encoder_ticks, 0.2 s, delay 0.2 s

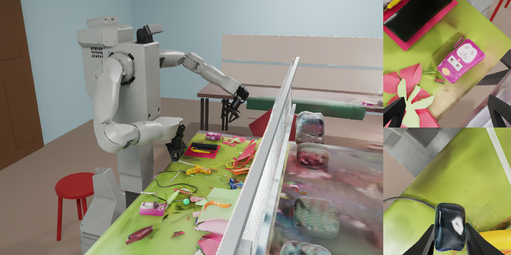R joints -43 -53 83 124 23 -25 74, 298 -87 77, -15 15 -98, 70 71 -1, 32. L joints 64 76 -91 -79 26 -45 89, 431 497 139, -41 -46 -79, -75 66 0, 89. Camera 972 -1648 881, -33 88 -34, 94 35 0
1557,1447,2989,3456,2311,1769,2891,32,2781,2910,1018,1148,2349,1535,3060,89

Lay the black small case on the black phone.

1535,1587,3002,3396,2334,1693,2937,15,2781,2910,1018,1148,2349,1535,3060,90
